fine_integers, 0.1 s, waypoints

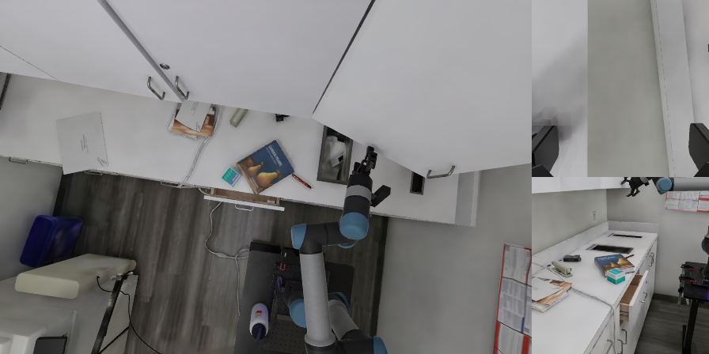R 679 -82 465, 85 -20 -49, -47 11 -87, 85. Camera 479 235 1349, 9 1 -100, 13 -99 0
67923,-8229,46497,-14084,17842,-10512,8494

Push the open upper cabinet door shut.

70580,-9175,46507,-14495,17360,-10207,8495
